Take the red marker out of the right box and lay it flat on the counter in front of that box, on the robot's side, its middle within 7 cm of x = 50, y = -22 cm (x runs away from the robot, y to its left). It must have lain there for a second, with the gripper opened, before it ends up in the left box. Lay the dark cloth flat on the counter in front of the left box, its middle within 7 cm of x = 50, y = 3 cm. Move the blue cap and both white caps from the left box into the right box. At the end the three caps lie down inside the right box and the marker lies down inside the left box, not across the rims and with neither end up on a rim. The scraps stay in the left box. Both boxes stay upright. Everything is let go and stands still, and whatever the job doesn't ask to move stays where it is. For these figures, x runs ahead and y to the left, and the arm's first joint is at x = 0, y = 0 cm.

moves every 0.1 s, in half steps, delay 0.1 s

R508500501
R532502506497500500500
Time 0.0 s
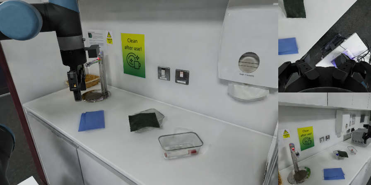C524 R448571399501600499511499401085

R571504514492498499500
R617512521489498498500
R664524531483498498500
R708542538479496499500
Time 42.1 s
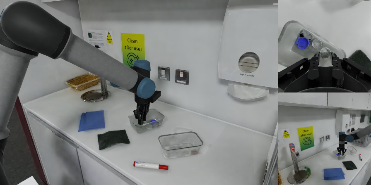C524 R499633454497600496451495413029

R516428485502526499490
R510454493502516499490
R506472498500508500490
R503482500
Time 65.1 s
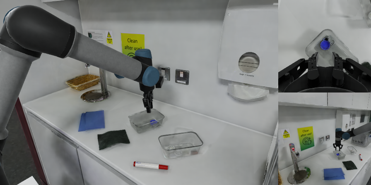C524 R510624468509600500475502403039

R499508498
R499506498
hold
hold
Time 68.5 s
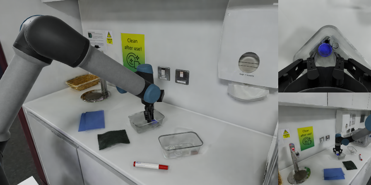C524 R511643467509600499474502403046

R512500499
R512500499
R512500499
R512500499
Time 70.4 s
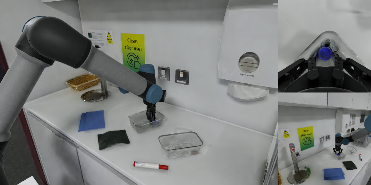C524 R513643467509600499474501403037

R494450502500500500465
R491428502500500500465
R491410502502500499465
R501394492502516499490
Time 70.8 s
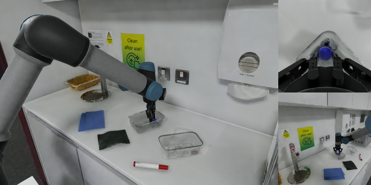C524 R513639467508600499474501403035

R510382480502532499490
R511404479502532499490
R509430483502526499490
R507456490502516499490
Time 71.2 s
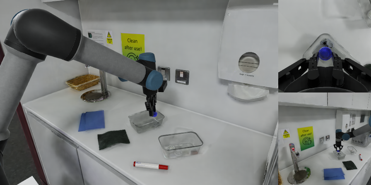C524 R513628465508600498466501406035

R504474495502508499490
R503482498
R502488499
R502490499
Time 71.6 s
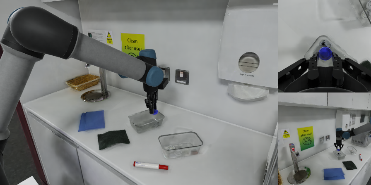C524 R514624464508600498461501408035

R500494500
hold
hold
hold
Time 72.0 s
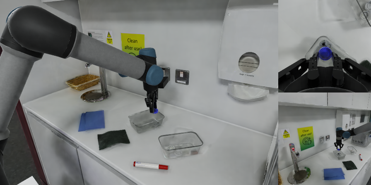C524 R514623464509600498461502408035

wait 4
R508504491498506501490
R530504467498522501490
R561506428498546501490
R595510384498572501490
R621512342500596500490
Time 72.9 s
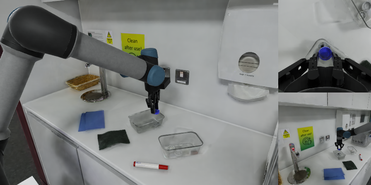C524 R517623461508600498454502411035

R635514311500612500490
R636514293500620500490
R625516291498618501490
R607516310498606501490
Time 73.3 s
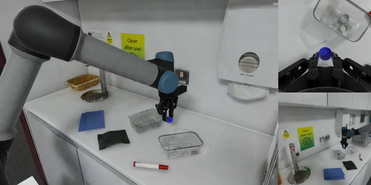C524 R532624441507600495421502439035

R579514349498582501490
R551510398498554501490
R530508440498532501490
R516506468498516501490
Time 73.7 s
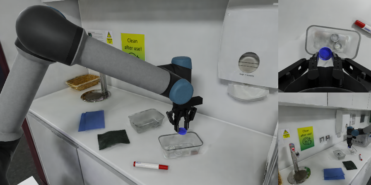C524 R543625422504600493404502471035

R508504484498508501490
R506504491
R504504495
R502504496
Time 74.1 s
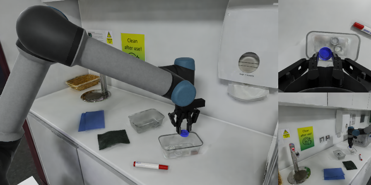C524 R544625419504600492403502476035

hold
hold
hold
hold
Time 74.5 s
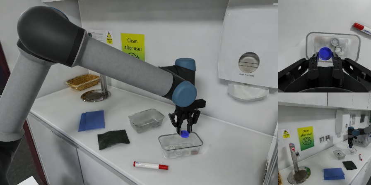C524 R544626419503600492403501476035

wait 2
R502532499
R505596494
R504628489
R503616490
R501584492
R498550494
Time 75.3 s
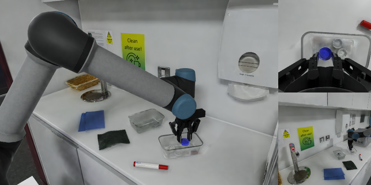C524 R545637418503600492403501476035

R498526497
R499512498
hold
R498494501
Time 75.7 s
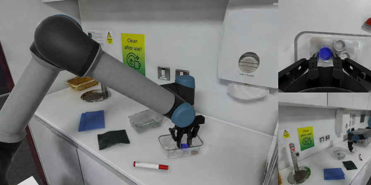C524 R545643417504600492403501476035

R498494501
R498494501
R498492501500500500514
R498492501500500500512
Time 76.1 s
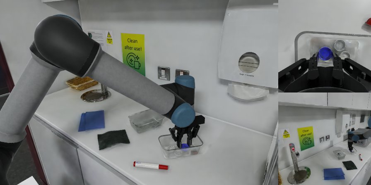C524 R545643417504600492403502476035

R497468502500500500512
R496444505500500500512
R495420506500500500512
R497398510
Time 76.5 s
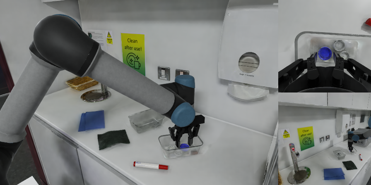C524 R545642417503600492403501476046

R486380501501484502500
R477370493501468502500
R478392491503470500500
R482416493503476500500
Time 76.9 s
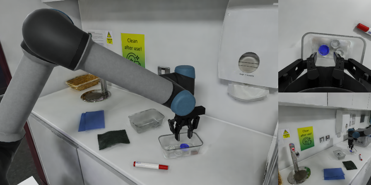C524 R543631417503600492404501471047

R489444496502486499500
R493462498502492499500
R497472500
R497478500
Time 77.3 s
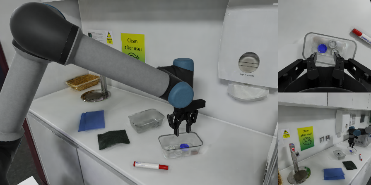C524 R542625416504600493407501464047

R498480501
R498486501
R498492501
hold
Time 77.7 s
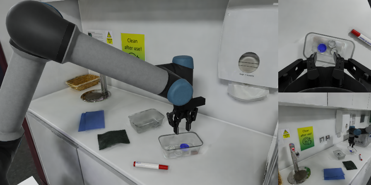C524 R541622416504600493407501463047

hold
hold
R503504500
R503504500
R501504502
R501504502
R500504500
R500504500
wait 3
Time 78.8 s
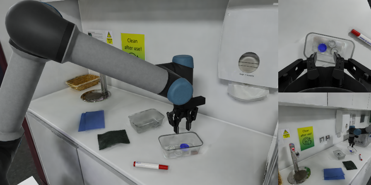C524 R541622416504600493407501463047

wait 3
R499500498498498501500
R491502492500492503500
R484504482500482503500
R471506469501472504500
R460506458501460504500
